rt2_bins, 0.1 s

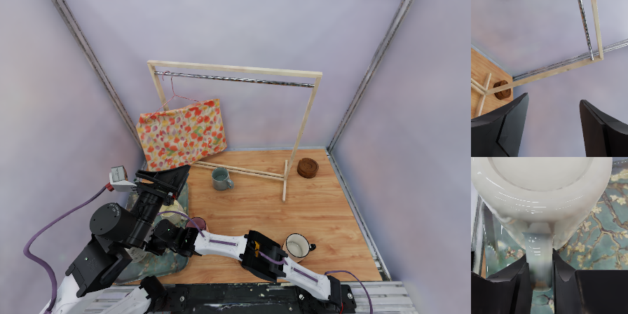R 159 368 100, 0 93 -37, 100 -3 -5, 17. L 243 151 474, 95 -29 11, -21 -33 92, 56. Camera -55 1 873, 66 1 -75, -1 -100 -3

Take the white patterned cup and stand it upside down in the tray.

0 127 129 124 127 125 129 255 128 128 128 128 128 128 95
